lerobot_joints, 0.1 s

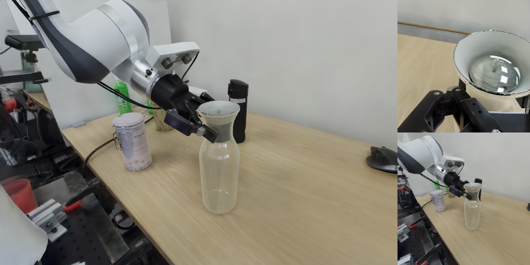R joints 21 -2 -14 -157 -85 117 -30, 400 -147 206, 23 -86 -45, -97 -26 0, 58. Camera 122 -401 396, 58 67 -46, 74 -67 -6
{"j1.pos": 21.1, "j2.pos": -2.2, "j3.pos": -13.9, "j4.pos": -156.5, "j5.pos": -84.6, "j6.pos": 117.3, "j7.pos": -29.7, "grip.pos": 67}

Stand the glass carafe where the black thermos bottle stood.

{"j1.pos": 21.0, "j2.pos": -2.3, "j3.pos": -14.0, "j4.pos": -156.7, "j5.pos": -85.0, "j6.pos": 117.4, "j7.pos": -29.6, "grip.pos": 21}
